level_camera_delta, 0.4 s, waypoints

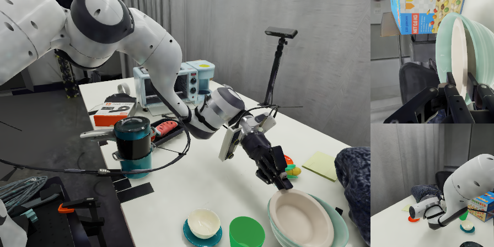R 253 411 424, 32 31 -90, -10 95 29, 21. Camera 519, 0 47 88, 100 0 0

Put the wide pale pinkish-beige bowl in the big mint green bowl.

R497497503513500505499
